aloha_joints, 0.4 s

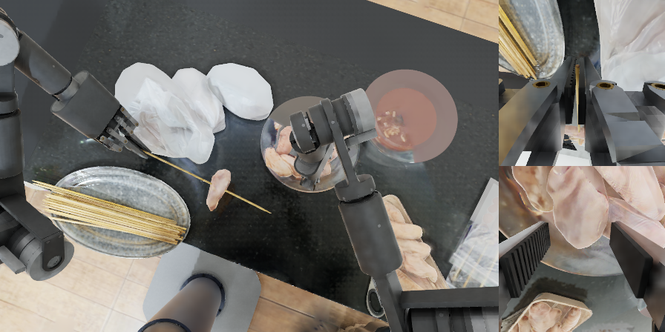R joints -36 90 44 -64 21 109 -45, 555 -196 45, 11 -25 -96, 98 -12 14, 51. L joints -120 -110 92 -98 -22 133 -115, 441 180 110, -19 -50 -84, 98 -9 -16, 3. Camera 371 -88 832, 16 6 -99, 35 -94 0
[-2.092, -1.925, 1.606, -1.718, -0.383, 2.319, -2.003, 0.04, -0.629, 1.562, 0.770, -1.125, 0.366, 1.896, -0.787, 0.69]

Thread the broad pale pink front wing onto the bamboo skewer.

[-2.092, -1.925, 1.606, -1.718, -0.383, 2.319, -2.003, 0.00, -0.630, 1.565, 0.769, -1.111, 0.362, 1.890, -0.791, 0.66]
